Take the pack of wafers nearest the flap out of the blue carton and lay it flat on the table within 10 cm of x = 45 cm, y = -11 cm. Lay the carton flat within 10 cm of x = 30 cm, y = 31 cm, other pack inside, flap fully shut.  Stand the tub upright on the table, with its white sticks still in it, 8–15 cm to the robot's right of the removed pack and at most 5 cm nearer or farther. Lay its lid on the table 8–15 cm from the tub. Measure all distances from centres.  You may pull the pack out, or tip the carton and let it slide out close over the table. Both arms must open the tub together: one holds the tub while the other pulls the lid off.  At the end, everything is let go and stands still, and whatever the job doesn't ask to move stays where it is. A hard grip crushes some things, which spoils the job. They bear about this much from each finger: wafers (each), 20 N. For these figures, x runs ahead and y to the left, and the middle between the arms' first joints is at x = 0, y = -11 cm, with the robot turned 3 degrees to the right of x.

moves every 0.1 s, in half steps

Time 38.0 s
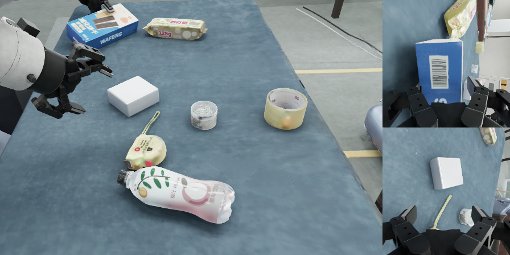C541 R453598389544571555564432537085e365462347 L434615519564542436531409471063e387480507

R502506500 L500498498
R502504500 L498496500
R504502500
R506500502
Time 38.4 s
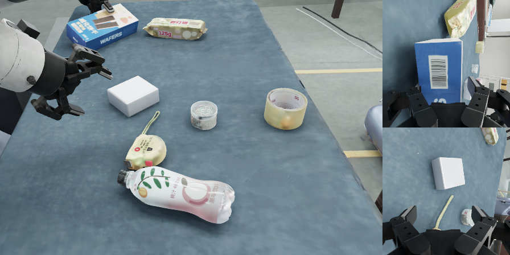C541 R453599389544572555564433537085e365462347 L434615519564543436531409471064e387480507

R506498502
R506498502
R504498500 L500496502
L500496502
R498510496519522514500 L496496504
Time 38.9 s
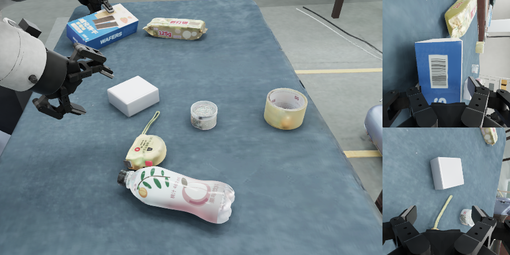C541 R453599390544571555565433536085e366462348 L434615519564543436531410471064e387480507

R495520490540542525500 L491496507
R493532487559558537500 L477496516
R489540485569564542500 L464498523
R487542483575568542500 L451498530
